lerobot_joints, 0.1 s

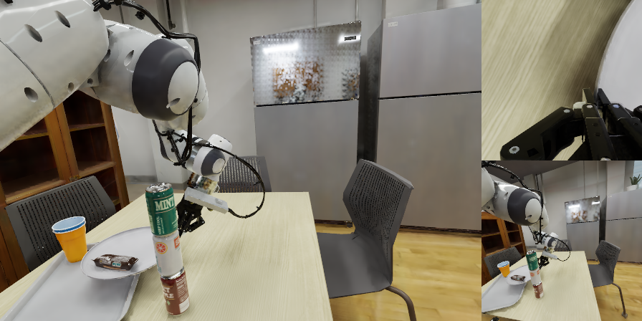R joints -19 56 26 -84 4 115 -44, 616 112 74, -34 42 -84, -54 65 54, 7. Camera -16 -327 485, 93 30 -24, 28 -96 -8
{"j1.pos": -19.0, "j2.pos": 56.1, "j3.pos": 25.6, "j4.pos": -84.0, "j5.pos": 3.8, "j6.pos": 115.2, "j7.pos": -43.6, "grip.pos": 8}

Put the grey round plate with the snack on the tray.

{"j1.pos": -15.7, "j2.pos": 54.3, "j3.pos": 26.6, "j4.pos": -86.2, "j5.pos": -0.2, "j6.pos": 113.1, "j7.pos": -46.9, "grip.pos": 1}
